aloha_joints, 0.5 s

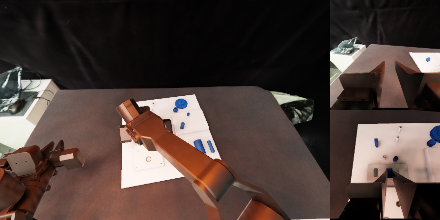R joints 39 124 95 -33 15 27, 434 41 49, 51 7 -85, 15 -99 0, 9. L joints 10 63 19 26 -1 0, 340 313 138, 93 18 -31, 18 -98 0, 23. Camera 164 -24 556, 59 -2 -81, -2 -100 1
[0.176, 1.100, 0.326, 0.460, -0.009, 0.004, 0.27, 0.677, 2.170, 1.664, -0.581, 0.265, 0.464, 0.10]

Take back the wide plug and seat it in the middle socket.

[0.176, 1.100, 0.326, 0.460, -0.009, 0.004, 0.27, 0.676, 2.181, 1.663, -0.567, 0.264, 0.463, 0.02]
